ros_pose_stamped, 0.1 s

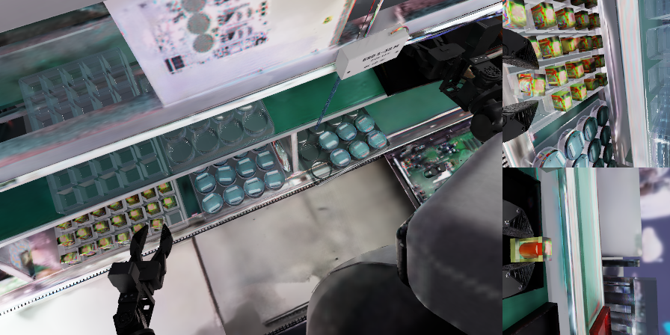R 542 -442 219, 95 -6 -30, -7 -100 -1, 31. L 336 381 56, 82 -28 -50, -33 -95 0, 42. Camera 163 171 852, 28 -11 -95, -38 -93 0
right_pose: {position: {x: 0.5421, y: -0.4419, z: 0.2192}, orientation: {x: 0.805, y: -0.031, z: 0.592, w: 0.016}}
right_gripper: {position: 0.0308}
left_pose: {position: {x: 0.3360, y: 0.3811, z: 0.0563}, orientation: {x: 0.854, y: -0.143, z: 0.494, w: 0.082}}
left_gripper: {position: 0.0416}

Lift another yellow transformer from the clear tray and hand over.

right_pose: {position: {x: 0.5450, y: -0.4413, z: 0.2119}, orientation: {x: 0.805, y: -0.028, z: 0.592, w: 0.017}}
right_gripper: {position: 0.0177}
left_pose: {position: {x: 0.3449, y: 0.3780, z: 0.0500}, orientation: {x: 0.854, y: -0.140, z: 0.494, w: 0.080}}
left_gripper: {position: 0.0345}
